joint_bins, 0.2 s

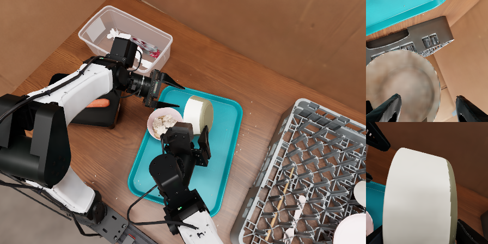R joints 63 109 57 27 48 -4, 333 120 180, 94 23 -23, 31 -88 36, 49. L joints 20 102 67 -35 66 -85, 389 216 181, 41 -83 -38, 88 26 39, 45. Camera 133 27 773, 31 21 -93, 55 -84 -1

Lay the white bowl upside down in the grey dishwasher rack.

124 121 121 131 124 125 128 137 124 126 107 123 153 134
